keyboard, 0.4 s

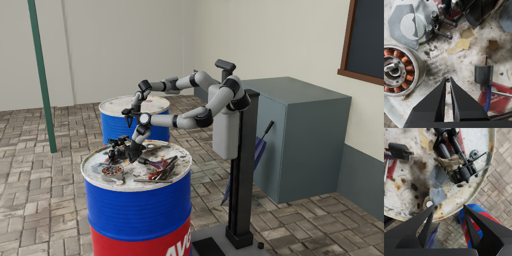R -343 688 1903, -11 97 -23, -89 0 45, 62. L -312 771 1609, -28 94 19, 58 1 82, 8. Base. Camera 824, 0 34 94, 100 0 0

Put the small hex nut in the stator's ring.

R> x1 L> d1 w1 x4
